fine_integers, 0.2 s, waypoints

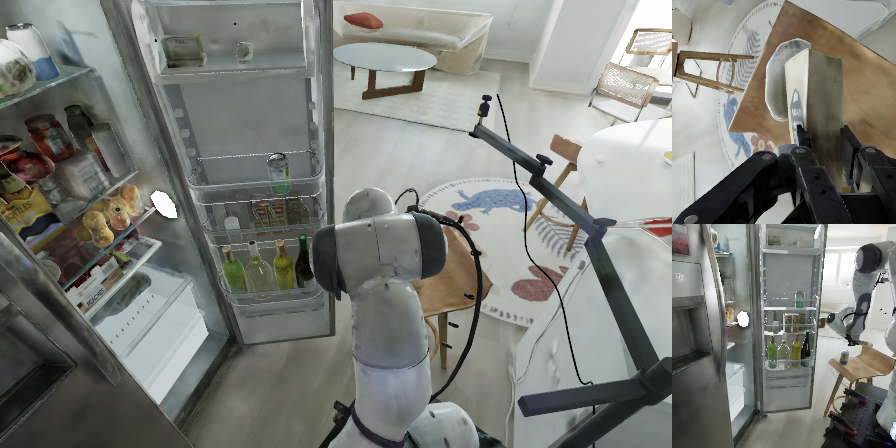R 284 -570 870, -36 -75 -56, -6 62 -78, 25. Camera -34 215 1778, 46 -59 -67, -79 -61 0
28400,-56989,87042,-1536,-24947,12278,2513

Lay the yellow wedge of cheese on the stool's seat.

28502,-62208,79779,-2021,-24468,12744,0
